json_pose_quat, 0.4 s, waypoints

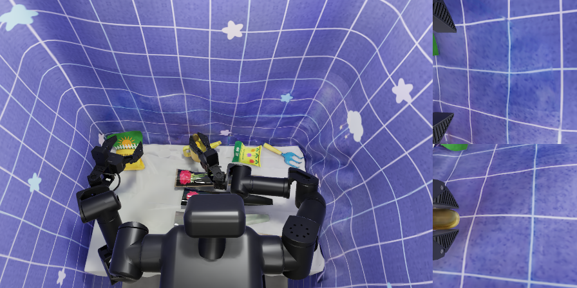R 538 81 181, 88 46 -14, 46 -89 0, 31. L 485 351 263, 93 -24 -26, -25 -97 -1, 108. Camera -101 -5 1235, 50 -1 -87, 0 -100 1
{"right": {"position": [0.538, 0.081, 0.181], "rotation": [0.155, -0.733, -0.180, -0.637], "gripper": 0.031}, "left": {"position": [0.485, 0.351, 0.263], "rotation": [0.075, 0.787, -0.104, 0.603], "gripper": 0.108}}

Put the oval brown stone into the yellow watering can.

{"right": {"position": [0.537, 0.083, 0.174], "rotation": [0.157, -0.734, -0.181, -0.636], "gripper": 0.000}}
